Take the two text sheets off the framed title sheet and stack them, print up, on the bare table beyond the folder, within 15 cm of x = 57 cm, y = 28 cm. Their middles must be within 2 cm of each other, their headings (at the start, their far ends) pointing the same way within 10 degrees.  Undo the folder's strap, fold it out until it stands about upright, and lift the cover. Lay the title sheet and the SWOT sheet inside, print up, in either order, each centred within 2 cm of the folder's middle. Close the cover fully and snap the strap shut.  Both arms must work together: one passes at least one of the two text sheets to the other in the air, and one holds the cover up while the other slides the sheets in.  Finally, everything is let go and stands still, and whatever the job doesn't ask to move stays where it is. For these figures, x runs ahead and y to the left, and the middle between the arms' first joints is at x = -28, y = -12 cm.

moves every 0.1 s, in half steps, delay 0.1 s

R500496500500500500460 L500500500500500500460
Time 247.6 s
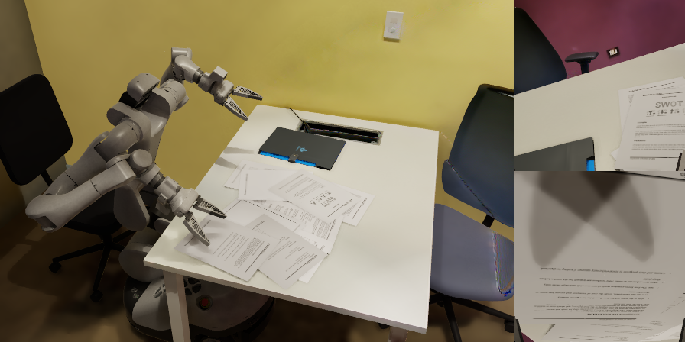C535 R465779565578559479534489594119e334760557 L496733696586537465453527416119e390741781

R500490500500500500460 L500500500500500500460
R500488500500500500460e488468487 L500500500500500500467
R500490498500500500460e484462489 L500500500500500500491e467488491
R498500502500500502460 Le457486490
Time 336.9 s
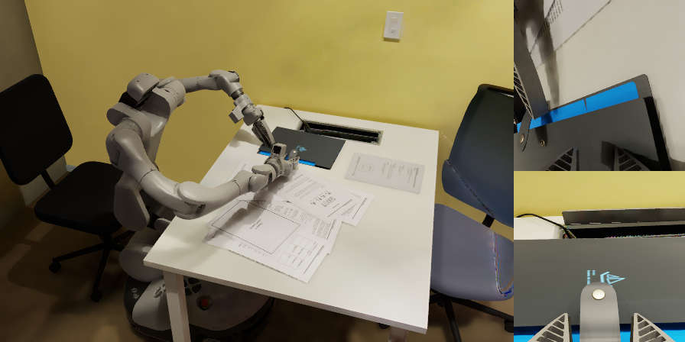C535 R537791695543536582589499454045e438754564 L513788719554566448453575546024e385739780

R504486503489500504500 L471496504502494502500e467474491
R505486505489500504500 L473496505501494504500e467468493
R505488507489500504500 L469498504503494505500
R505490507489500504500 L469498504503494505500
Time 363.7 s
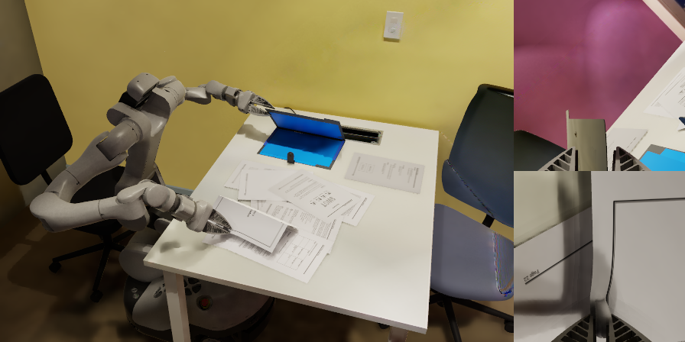C535 R473786575569567528542431559008e340753549 L514755735574499432454573449026e374739776

R505476497
R505476497
R503468496
R503466496
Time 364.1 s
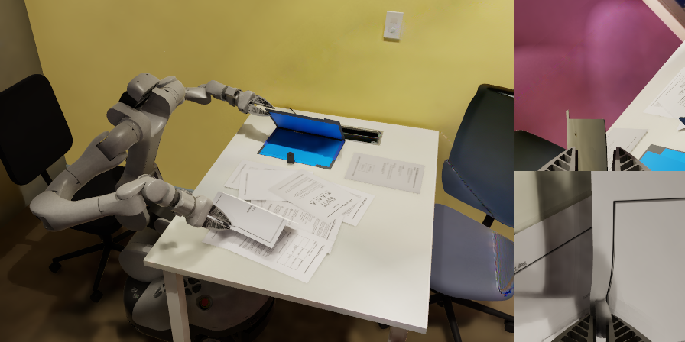C535 R473781575569567528542431559008e342751547 L514755735574499432454573449026e374739776

R505466495
R505466495
R505476497
R505488497
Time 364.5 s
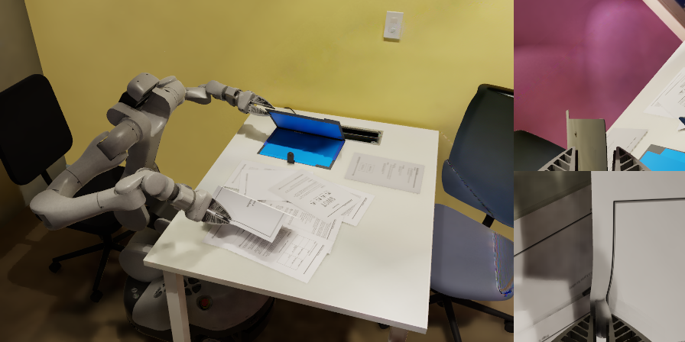C535 R473775575569567528542431559008e343749546 L514755735574499432454573449026e374739776

R505492497
R503492496
R503492496
R503494496
R503494496
R503496496
R502496498
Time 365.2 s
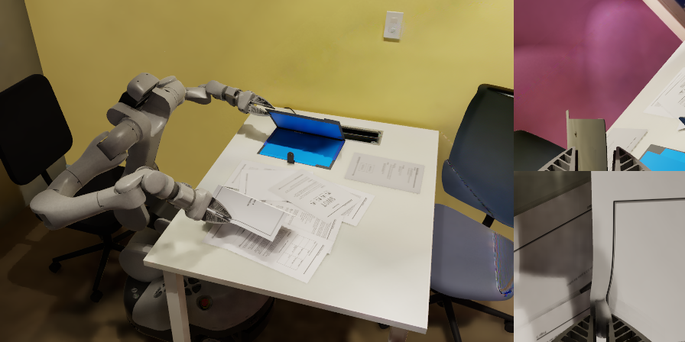C535 R473774575569566528542431559008e343749546 L514755735574499432454573449026e374739776

hold
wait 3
R502500502e504498499
R507498505e507502497
R514496513502500498493e513508496
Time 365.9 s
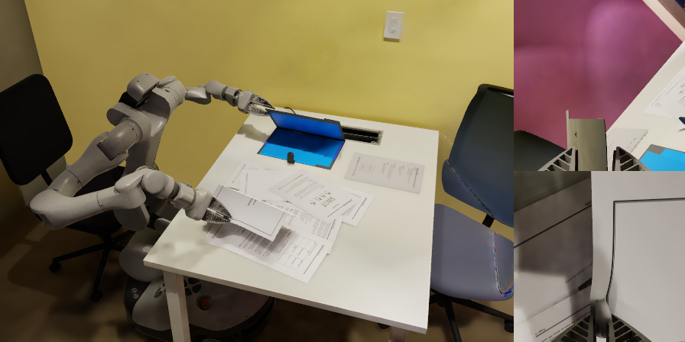C535 R474774575570566528542431559008e344749545 L514755735574499432454573449026e374739776

R520494520505500497493e519514496
R528490526507500497493e525518495
R535486529507500495493e532520492
R542480535505500493493e536520491
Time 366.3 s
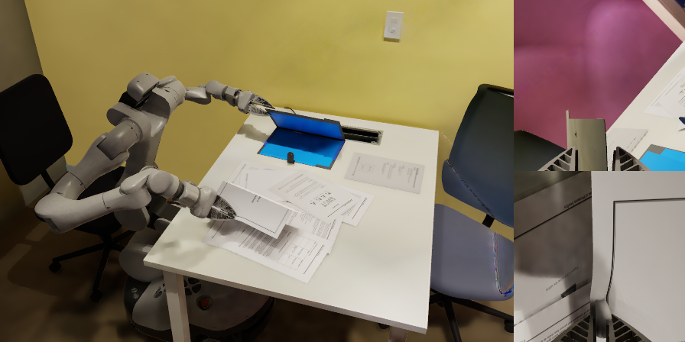C535 R478773579570564531542428556008e348752545 L514755735574499432454573449026e374739776

R545476539505500493493e543520490
R547474542505500495493e549518489
R548470544505500495493e556516486
R548466548505498493493e558512487
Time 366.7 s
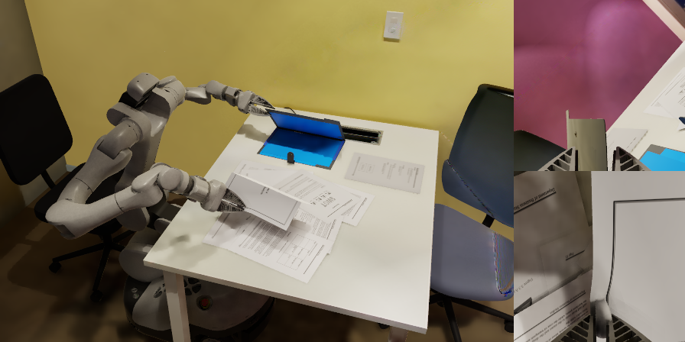C535 R487771588571561534540424552008e357756543 L514755735574499432454573449026e374739776

R547464552503498494493e560508485
R544464554503498496493e564502484
R543460551e566496485
R537462548e564490484
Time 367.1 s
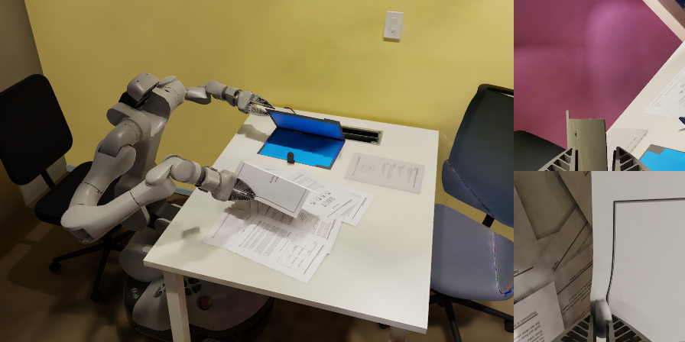C535 R495767600571559538539422549008e369758540 L514755735574499432454573449026e374739776

R533464547499498496493e562484484
R530468543496498497493e562476484
R525470538496500499493e560470483
R522470533494502499493e556466485
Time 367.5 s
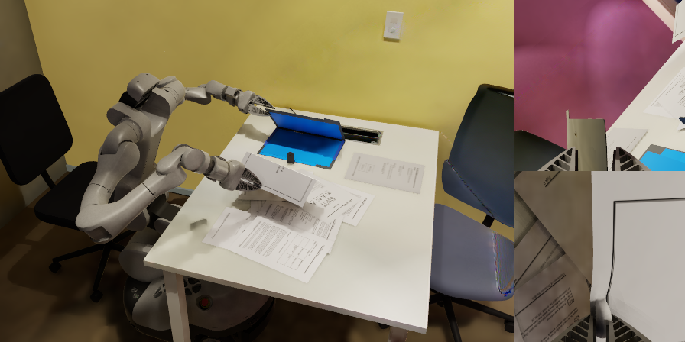C535 R500764610570560538539422550008e381755537 L514755735574499432454573449026e374739776

R517474526494502501493e552462486
R515476519492502500493e547458487
R512478513492504500493e541458488
R509480508492506500493e535458489
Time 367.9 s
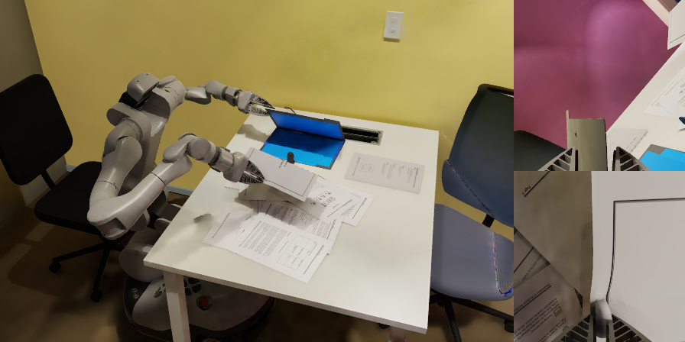C535 R503762616568564535543426552008e390748535 L514755735574499432454573449026e374739776

R507484504492506500493e529458489
R506484499492504500493e522460490
R503486496492504500493e518462493
R501488494494506501493e513466494
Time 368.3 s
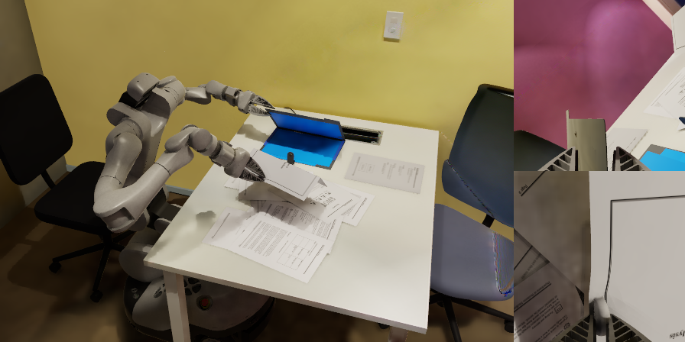C535 R503762617568567529546430554008e396741533 L514755735574499432454573449026e374739776

R501490494496506499493e509472496
R501492494496504499493e505478497
R499496496e505482497
R498496498498502500493e504488499
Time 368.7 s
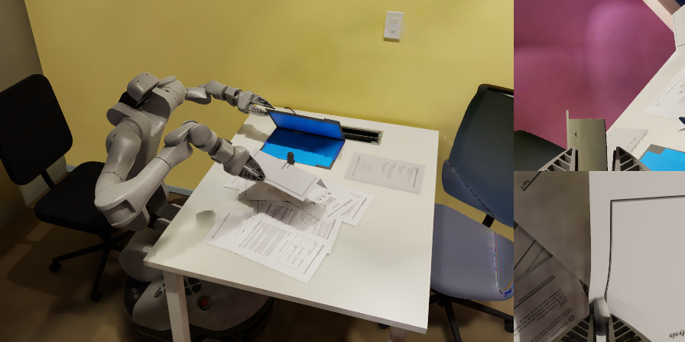C535 R503761616568569525549432554008e398736532 L514755735574499432454573449026e374739776

Re504494499
hold
hold
hold
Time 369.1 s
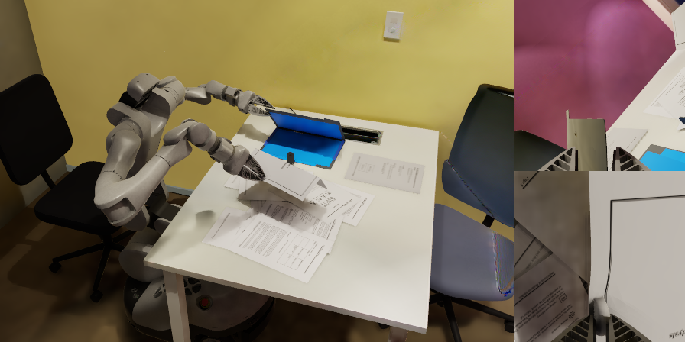C535 R503760615569569524549432554008e398734532 L514755735574499432454573449026e374739776

hold
hold
R505498505e510500502
R514486523504494501493e527496505
R525466548508488502493e551490510
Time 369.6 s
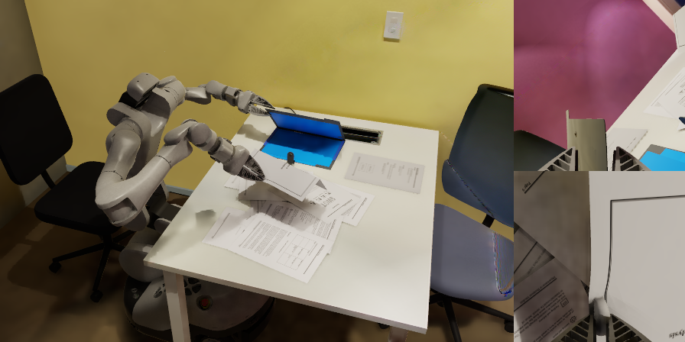C535 R503761617568569525549432554008e400734532 L514755735574499432454573449026e374739776

R530452575510484502493e578478517
R532440596508480502493e597462527
R529436614505474505493e607442537
R524438625499472506493e613422549
